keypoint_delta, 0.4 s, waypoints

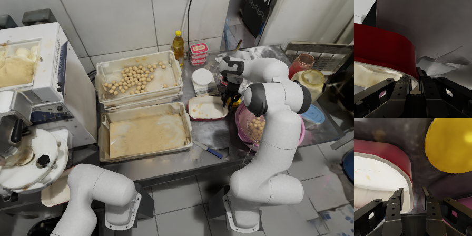R 301 1053 672, -16 85 -51, 98 19 2, 30. L -662 1035 229, 66 67 34, -57 16 81, 9. Camera 1116, -1 88 48, 100 1 0

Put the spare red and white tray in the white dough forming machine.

R507407504462490495540505496 L502498499504500493494502507
